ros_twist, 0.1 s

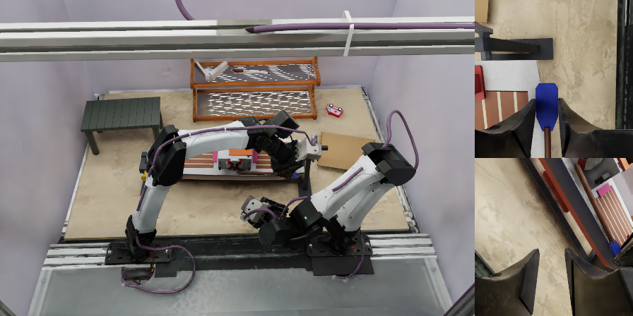R 82 -72 127, 82 50 -26, 53 -54 66, 32. L 188 -164 153, 6 -62 -78, -99 6 -12, 25. Camera -638 29 1172, 66 -2 -75, -4 -100 0

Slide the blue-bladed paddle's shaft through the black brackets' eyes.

right_twist: {linear: {x: 0.000, y: 0.000, z: 0.000}, angular: {x: 0.00, y: 0.00, z: 0.00}}
right_gripper: {position: 0.032}
left_twist: {linear: {x: -0.001, y: 0.023, z: 0.000}, angular: {x: 0.02, y: 0.00, z: -0.03}}
left_gripper: {position: 0.000}
